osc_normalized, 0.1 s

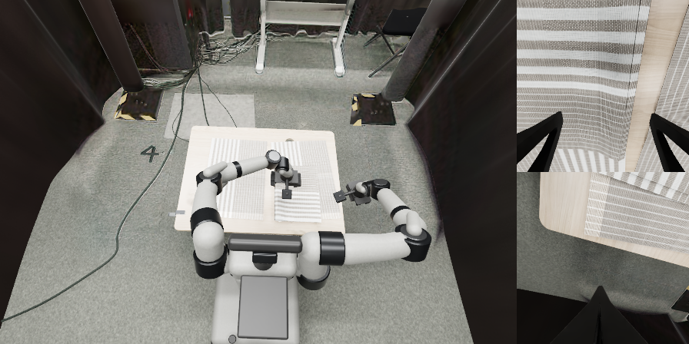R 324 -399 141, 1 -1 -100, 96 28 1, 0. L 411 -104 87, 0 0 -100, 0 100 0, 89. Camera -177 27 1299, 47 0 -88, 3 -100 2

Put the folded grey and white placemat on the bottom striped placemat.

[0.001, -0.015, 0.004, -0.008, -0.002, -0.015, 1.00, -0.003, 0.000, -0.006, 0.000, 0.000, 0.000, -1.00]
